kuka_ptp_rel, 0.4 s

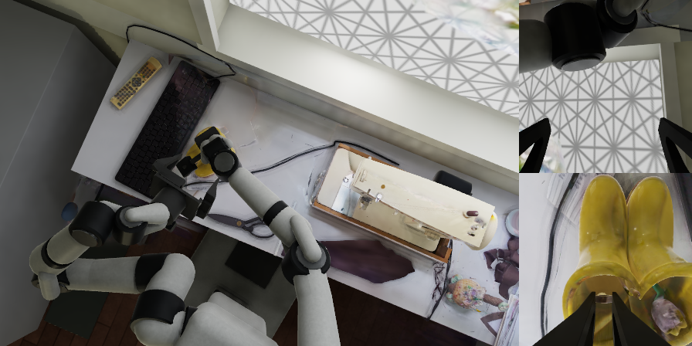R joints -52 -29 -82 -53 -31 11 -76, 351 278 121, 0 -1 -100, 41 91 -1, 13. L joints 44 71 122 -142 15 -68 -78, 275 245 449, 78 -1 -62, 1 100 0, 89. Camera 266 96 1349, 8 4 -100, 52 -85 1

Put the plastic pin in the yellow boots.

R: PTP_REL {A1 1.77, A2 -1.01, A3 -0.51, A4 2.46, A5 -1.10, A6 -0.90, A7 0.94}
R: GRIP(0.0)
L: GRIP(89.3)
